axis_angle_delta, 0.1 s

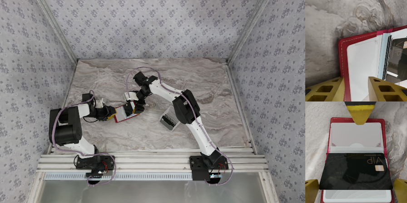R 321 125 54, -25 60 -76, 93 38 0, 84. L 283 234 21, 28 -65 -71, 26 -66 70, 24. Camera -167 -1 955, 50 0 -87, 0 -100 0

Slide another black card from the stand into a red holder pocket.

right position: -0.2 0.5 -0.7; rotation: -0.33 -0.94 -0.10 0.3; gripper: 8.2
left position: -0.7 0.1 -0.8; rotation: 0.56 0.83 0.00 1.8; gripper: 2.3
